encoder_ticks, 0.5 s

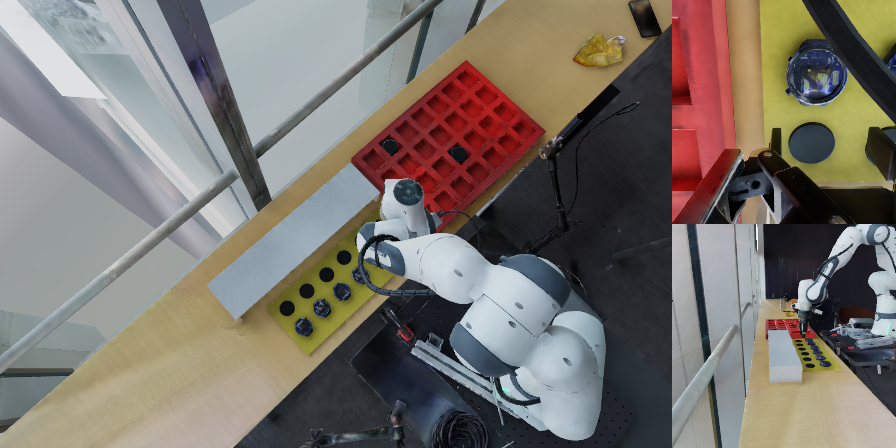R joints 35 30 -33 -131 40 154 -32, 524 -19 48, 3 1 -100, -2 100 1, 67. Camera 341 362 1466, 20 -19 -96, -67 -74 1
2441,2384,1676,559,2503,3805,1682,67

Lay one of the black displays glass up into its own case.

2433,2446,1674,629,2495,3767,1710,66
